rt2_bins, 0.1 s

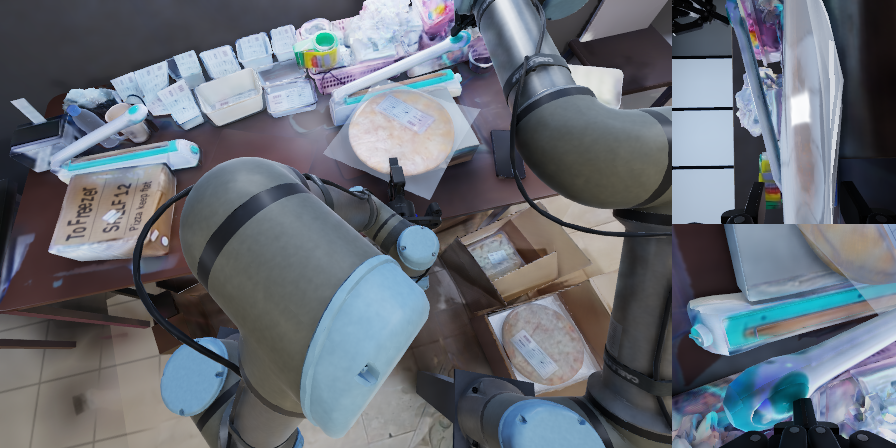R 892 -135 213, 20 43 -88, -29 88 37, 0. L 536 -15 87, 98 21 -2, -1 0 -100, 52. Camera 82 0 759, 38 15 -92, 16 -98 -9

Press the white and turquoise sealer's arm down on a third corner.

0 128 125 113 128 128 128 255 128 131 128 129 128 123 105
